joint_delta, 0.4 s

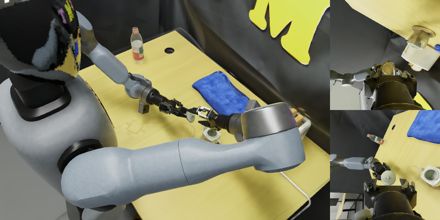R joints 53 61 -124 86 131 -23 -53, 441 -14 198, -19 85 -50, 45 -38 -81, 77. L joints -9 -40 91 -87 72 36 -54, 433 16 181, 24 -96 15, 88 14 -45, 36. Camera -30 -500 1026, 37 53 -76, 82 -57 -1

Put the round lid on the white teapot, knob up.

R496518492503515514506499 L500500500500500500500464
